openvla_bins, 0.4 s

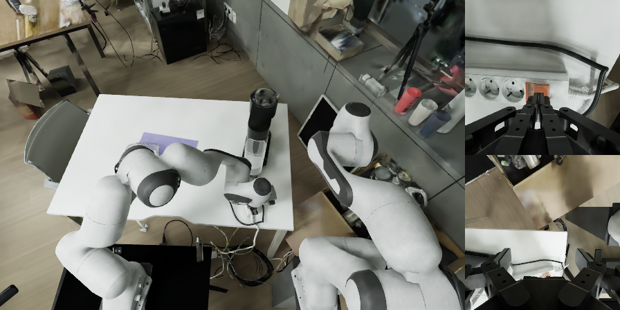R 354 47 1048, 1 54 84, -4 84 -53, 85. L 82 234 1311, -8 36 93, 23 91 -34, 1. Camera 1302, 0 -53 -84

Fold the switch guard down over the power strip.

128 128 128 128 128 128 255 128 124 121 128 129 128 0
